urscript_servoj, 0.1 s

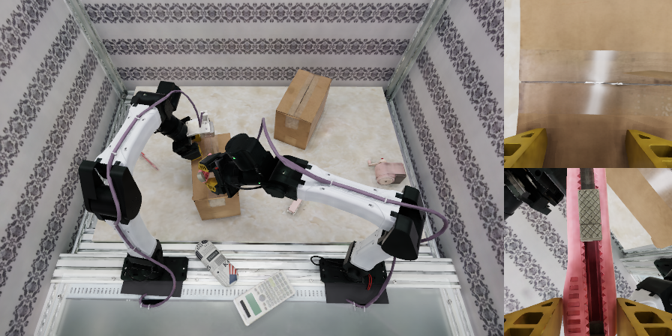R joints 64 88 80 -23 -7 113, 183 125 281, 26 81 -52, -58 -30 -76, 34. L joints -7 100 92 -72 24 68, 340 178 177, 9 -42 -90, -98 -18 -1, 51. Camera -173 -6 934, 50 1 -87, 1 -100 -1
servoj([1.1235, 1.5384, 1.3948, -0.4085, -0.1284, 1.9712]) # right
rq_move(162) # right
servoj([-0.1226, 1.7487, 1.6057, -1.2513, 0.4228, 1.1885]) # left
rq_move(115) # left

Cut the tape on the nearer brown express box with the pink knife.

servoj([1.1354, 1.5809, 1.4315, -0.3468, -0.1281, 1.9787]) # right
rq_move(255) # right
servoj([-0.1282, 1.7707, 1.5864, -1.2438, 0.4190, 1.1832]) # left
rq_move(114) # left
